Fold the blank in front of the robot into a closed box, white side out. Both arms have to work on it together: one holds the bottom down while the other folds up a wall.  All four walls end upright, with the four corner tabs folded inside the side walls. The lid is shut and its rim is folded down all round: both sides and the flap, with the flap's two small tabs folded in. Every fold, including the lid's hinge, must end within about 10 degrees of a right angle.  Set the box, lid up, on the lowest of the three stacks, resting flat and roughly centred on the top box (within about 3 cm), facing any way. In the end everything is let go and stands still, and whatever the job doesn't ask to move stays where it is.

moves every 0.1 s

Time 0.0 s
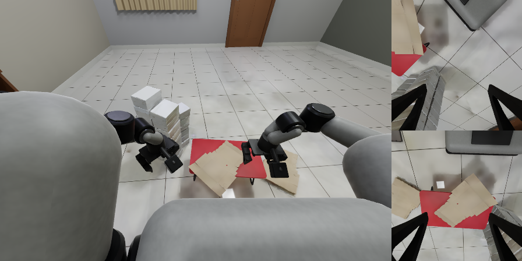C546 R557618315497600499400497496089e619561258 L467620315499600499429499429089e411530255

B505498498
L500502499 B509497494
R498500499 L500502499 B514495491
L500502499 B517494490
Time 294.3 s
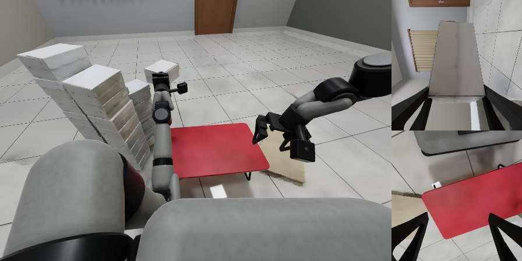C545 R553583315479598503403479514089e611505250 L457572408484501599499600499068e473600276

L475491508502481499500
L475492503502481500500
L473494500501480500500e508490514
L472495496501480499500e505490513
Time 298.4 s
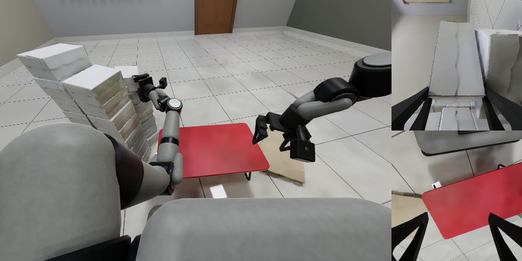C545 R553583315479598503403479514089e611505250 L425575402423499563499600500068e474588291

L499506499
L499504499e497500501
L499504499e497500501
L498503499500499500514
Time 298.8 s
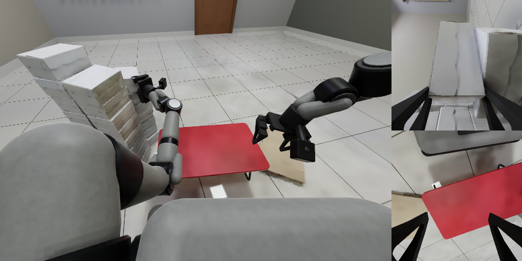C545 R553583315479598503403479514089e611505250 L425576402422500563500600500070e474588291

L500502500500499500508
L500502500
hold
hold
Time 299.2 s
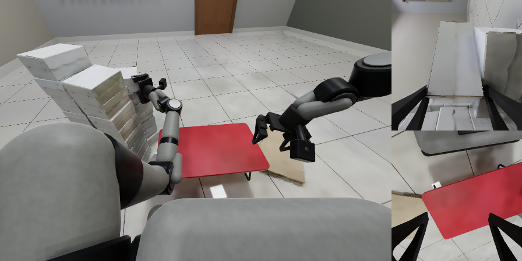C545 R553583315479598503403479514089e611505250 L425576402422500562500600500076e474587291

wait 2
L500502500500500500508
L500502500500500500508
L501502500500500500505
hold
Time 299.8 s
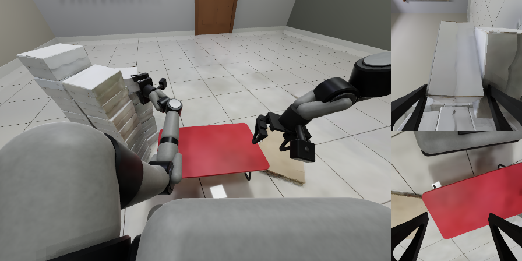C545 R553583315479598503403479514089e611505250 L425576402422499562500600500083e474587291

hold
hold
L500501500500500500507
L500501500500500500507
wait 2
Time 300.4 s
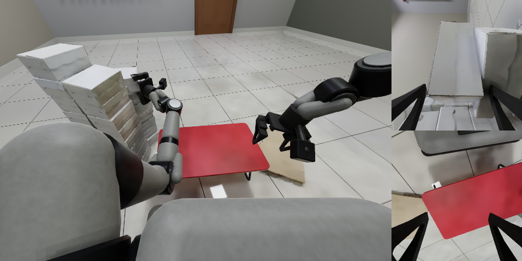C545 R553583315479598503403479514089e611505250 L425576402422499562500600500089e474588291

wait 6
L511501491
L522501482
L519505486
L515509488
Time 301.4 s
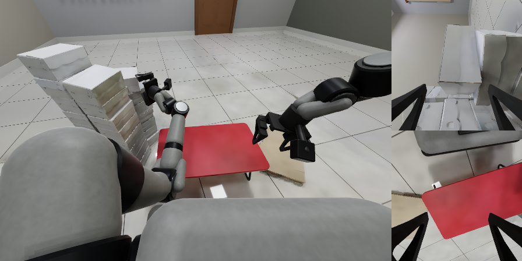C545 R553583315479598503403479514089e611505250 L431575398422499562499600501089e476591287

L515504487e495509490
L519503488e492508491
L508502493
L503503493
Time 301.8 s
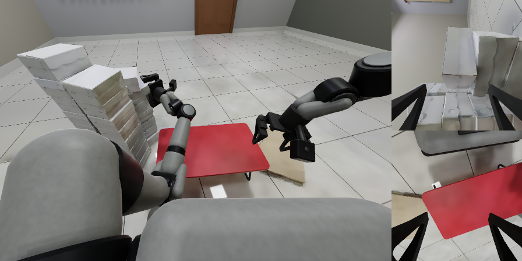C545 R553583315479598503403479514089e611505250 L438574395422499562500600501089e475593285

L506504492
L508504493e491504496
L508504495e488502498
L503502496
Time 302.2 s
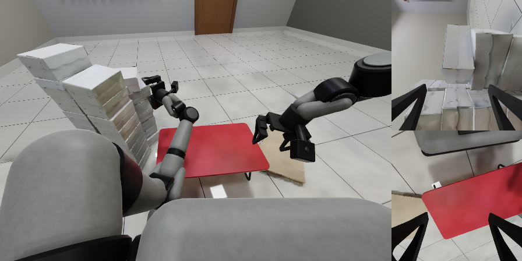C545 R553583315479598503403479514089e611505250 L440575392421500562501600501089e473593284

L503500498
L505501497
L504502497e489500500
L504502497e486499501
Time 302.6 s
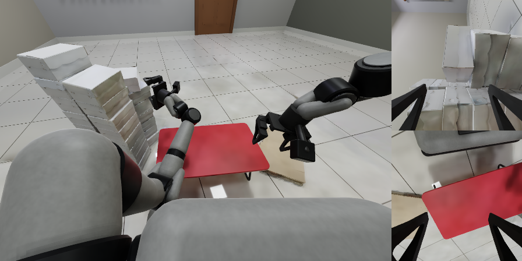C545 R553583315479598503403479514089e611505250 L442575391421500562501600501089e471593284

L501500498
hold
L501503500
L500503500
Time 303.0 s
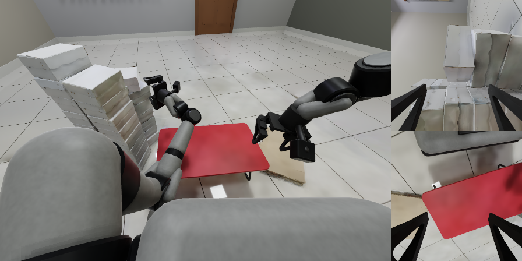C545 R553583315479598503403479514089e611505250 L442574391421500562501600501089e470593284

L500502500
hold
hold
hold
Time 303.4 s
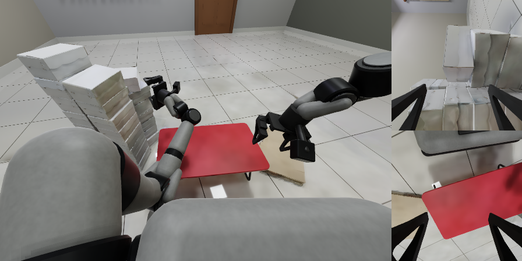C545 R553583315479598503403479514089e611505250 L442575391422500562500600500089e469593284

hold
hold
hold
hold
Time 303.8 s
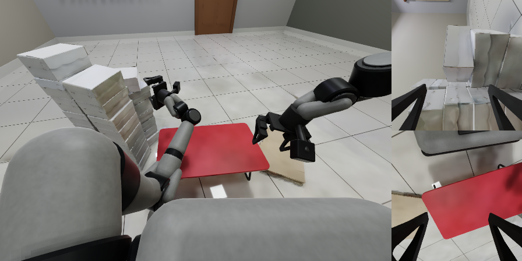C545 R553583315479598503403479514089e611505250 L442575391422500562500600500089e469593284

hold
hold
hold
hold
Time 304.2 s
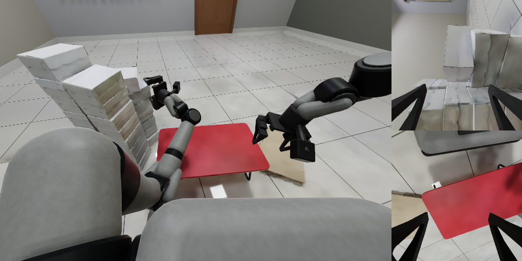C545 R553583315479598503403479514089e611505250 L442575391422500562500600500089e469593284

hold
hold
hold
